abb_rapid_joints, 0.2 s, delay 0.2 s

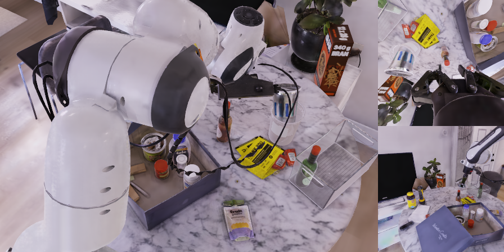R joints -6 21 0 -112 15 146 -43, 664 -56 240, 21 11 -97, -41 91 1, 58. Camera -121 -228 1039, 60 23 -76, 36 -93 0
MoveAbsJ [-6.1,21.0,-0.3,-112.3,14.7,145.9,-42.8], vmax, fine, tool0;
g_MoveTo 57.7;

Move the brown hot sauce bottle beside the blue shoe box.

MoveAbsJ [-5.8,25.7,0.3,-110.1,14.9,148.6,-42.6], vmax, fine, tool0;
g_MoveTo 57.2;
